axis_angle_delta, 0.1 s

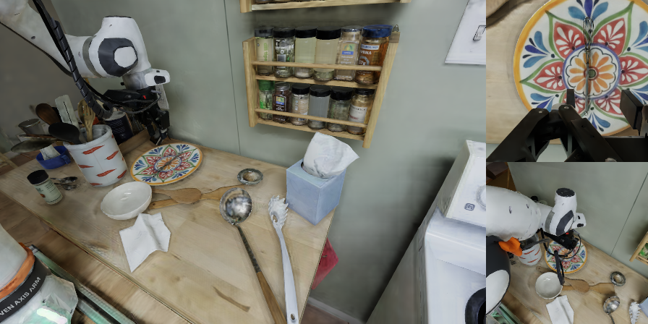R 501 95 144, 1 0 -100, -1 100 0, 50. Camera 32 -528 525, 68 43 -59, 48 -87 -8

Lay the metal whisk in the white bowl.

position: 0.2 -0.1 -0.7; rotation: -0.40 0.57 0.72 0.6; gripper: 3.0
